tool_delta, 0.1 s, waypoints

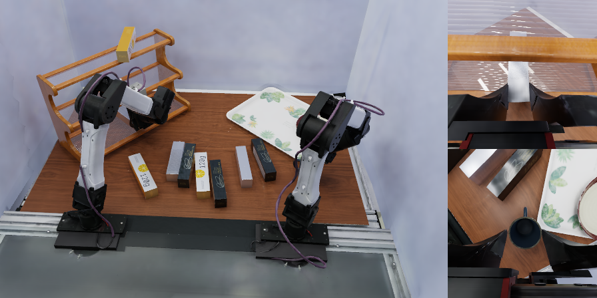R 298 922 951, -60 71 37, 54 2 84, 85. L -324 934 1179, -67 40 63, 68 -1 73, 40. Camera 1005, 1 67 74, 100 -1 0

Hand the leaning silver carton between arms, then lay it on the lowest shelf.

R495502505499500499501 L485497507498498503460
